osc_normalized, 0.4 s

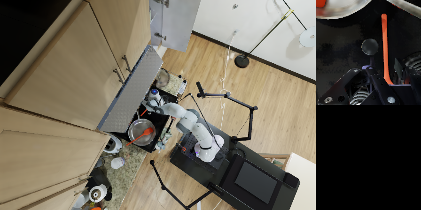R 709 -72 213, 7 26 -96, 98 -18 2, 40. Camera 377 250 1961, 14 -22 -97, -83 -55 0

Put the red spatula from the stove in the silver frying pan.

[0.063, -0.133, -0.183, -0.014, 0.029, 0.038, 0.10]
